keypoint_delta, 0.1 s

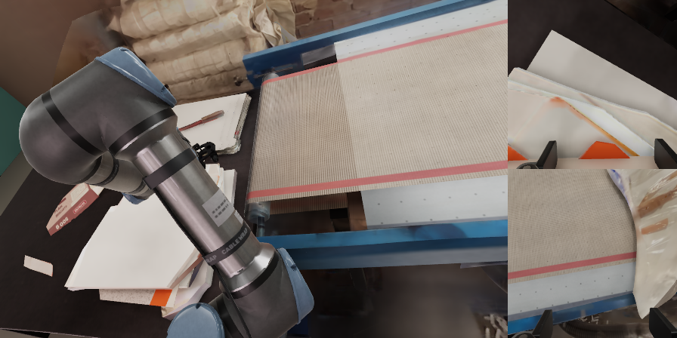R 471 285 256, 16 88 44, 96 -3 -28, 88. L -465 795 648, 1 100 0, 45 -1 -89, 87. Camera 899, -27 73 63, 94 35 0

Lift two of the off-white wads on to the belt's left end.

L494499476499500493502500505
